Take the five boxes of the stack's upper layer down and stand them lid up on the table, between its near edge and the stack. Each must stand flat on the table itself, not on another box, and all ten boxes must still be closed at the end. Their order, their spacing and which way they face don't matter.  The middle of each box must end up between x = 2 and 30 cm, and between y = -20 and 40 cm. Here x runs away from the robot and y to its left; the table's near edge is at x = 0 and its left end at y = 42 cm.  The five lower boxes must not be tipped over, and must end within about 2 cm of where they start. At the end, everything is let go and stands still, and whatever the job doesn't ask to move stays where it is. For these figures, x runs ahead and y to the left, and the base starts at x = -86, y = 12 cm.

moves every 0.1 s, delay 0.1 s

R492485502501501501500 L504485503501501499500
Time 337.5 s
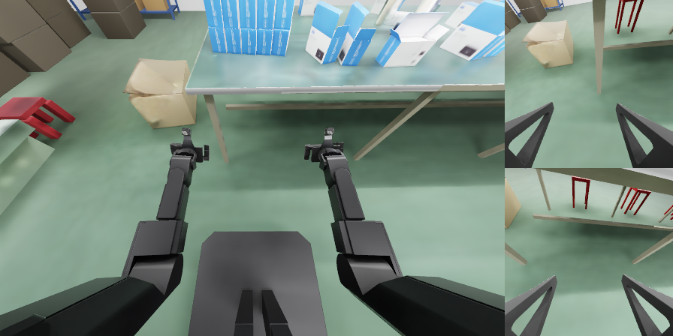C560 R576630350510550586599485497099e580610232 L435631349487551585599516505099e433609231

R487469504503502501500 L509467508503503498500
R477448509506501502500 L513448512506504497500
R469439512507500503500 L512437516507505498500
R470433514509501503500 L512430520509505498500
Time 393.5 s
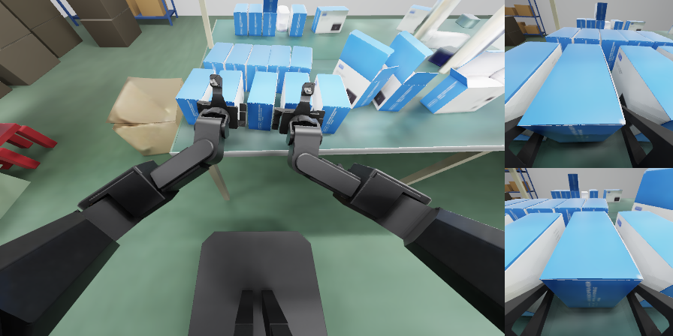C560 R536581351510534594599500490099e593583277 L479580357509534594599500490099e414581275

L499502500
L499502500
L499502501
hold
hold
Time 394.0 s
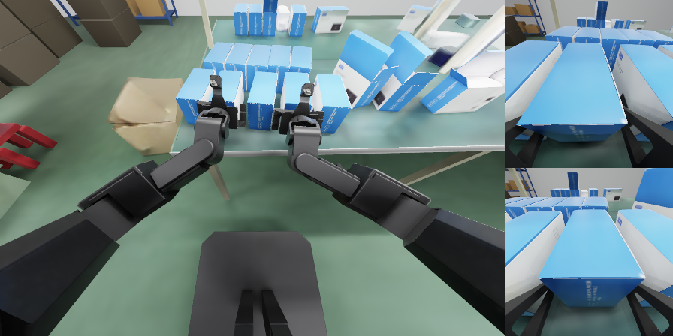C560 R536582351510534593599500490099e592584277 L479580357509534594600500490099e414582275

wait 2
R499497490 L499498490
R498495481 L498495480
R494488472 L499487470
R493483467 L501478466502503500500
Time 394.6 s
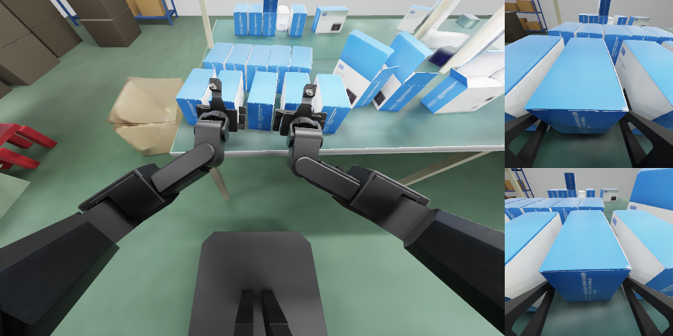C560 R537580347513534593599499487099e592584276 L479581353507536593600500492099e414582274

R493479471500497501500 L499473471503502500500
R494480476e495513487 L500475475
R497487486e496511488 L502483485502503499500
R499495493501499503500 L501487494502502499500
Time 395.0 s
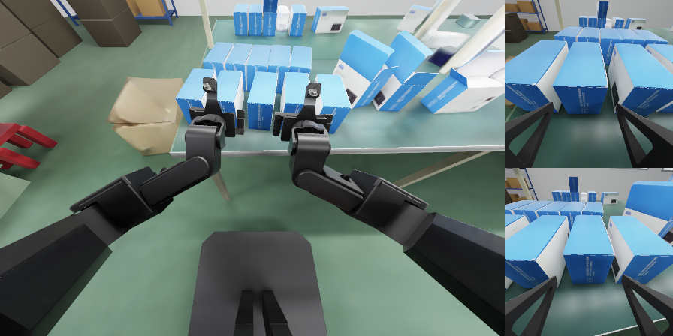C560 R535574337512535593599498489099e592586274 L478575343508536593600500492099e411581273

R500495499 L498492499
R500496499 L499492500
R499496499 L499492500
R500496499 L499492500
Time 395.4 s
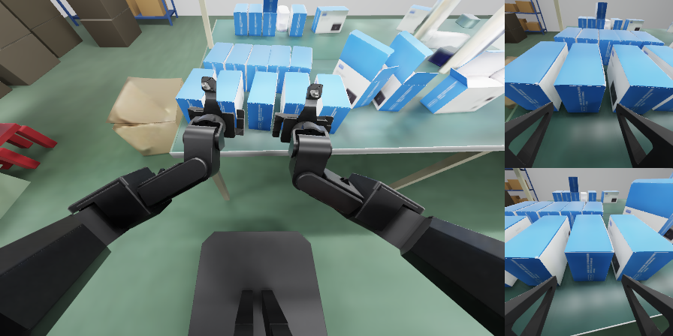C560 R534574336511535593599499489099e591588272 L478575342508536593600500491099e411581273

R500496499 L499494499
R499498499 L499497499
L500498500
hold
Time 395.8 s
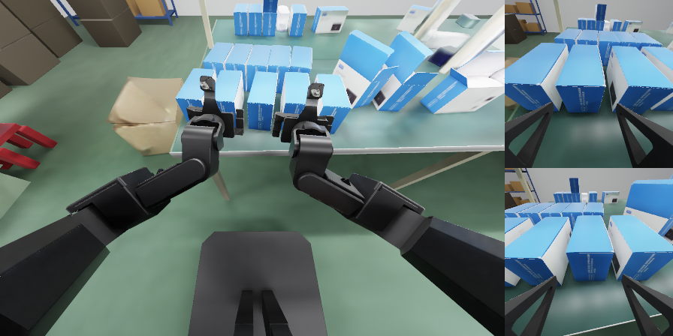C560 R534573336510535593599500489099e591588272 L478574342509536593600500491099e410581273

hold
hold
hold
hold
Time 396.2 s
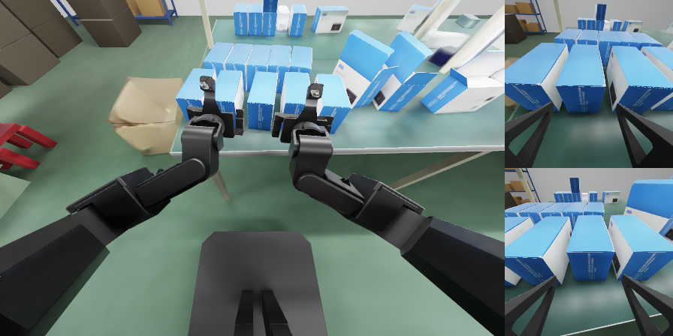C560 R534574335510535593599500490099e591588272 L478574341509536593600500491099e410581273

hold
hold
hold
hold
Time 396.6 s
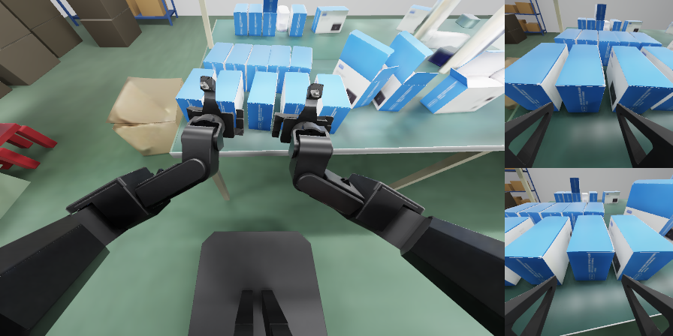C560 R534574335510535593599500490099e591588273 L478574341509536593600500491099e410581273

hold
hold
hold
hold
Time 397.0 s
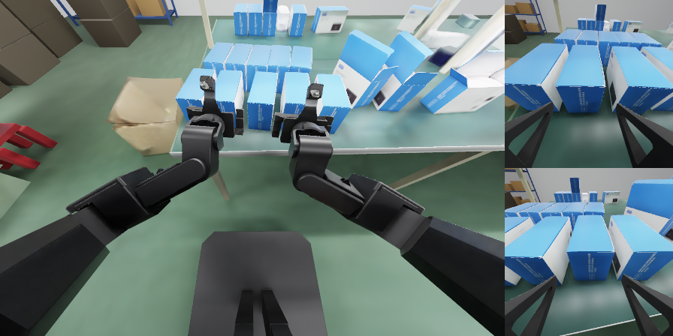C560 R534574335510535593599500490099e591588273 L478574342509535593600500491099e410581273

done
